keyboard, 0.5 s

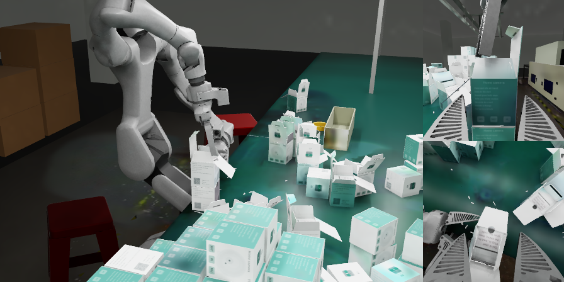R 4 613 1619, 21 98 2, 5 1 -100, 106. L -14 712 1671, -23 7 -97, -97 1 23, 118. Camera 861, 0 34 94, 100 0 0

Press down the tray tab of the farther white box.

R> d7 r17 s10 q16 l2 x16 L> a5 r4 s18 z2
